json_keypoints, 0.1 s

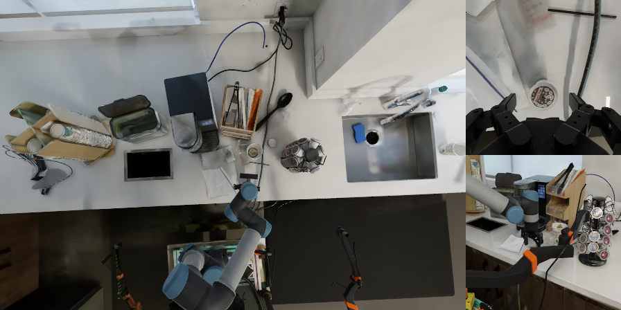R 443 -207 53, 1 0 -100, -14 -99 0, 85. Camera 547 -138 1470, 6 0 -100, -7 -100 0
{"arm": {"points": [442.7, -207.2, 173.4, 450.9, -155.0, 53.5, 435.9, -258.9, 53.2]}}

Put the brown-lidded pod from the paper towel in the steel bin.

{"arm": {"points": [442.8, -207.2, 173.2, 450.7, -156.9, 53.4, 436.3, -256.9, 53.0]}}
